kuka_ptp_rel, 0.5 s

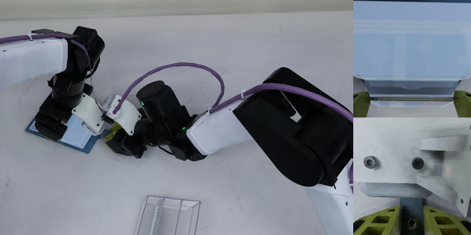R joints 45 128 69 25 -20 -14, 351 126 14, 31 79 -53, 94 -35 2, 22. L joints -18 121 86 -54 -21 94, 396 240 26, 13 34 -93, -93 36 0, 85. Camera -98 -5 710, 58 -2 -82, -3 -100 0

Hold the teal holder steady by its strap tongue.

R: GRIP(17.0)
L: PTP_REL {A1 -0.07, A2 0.57, A3 0.81, A4 -0.93, A5 -0.33, A6 -0.08}
L: GRIP(95.4)
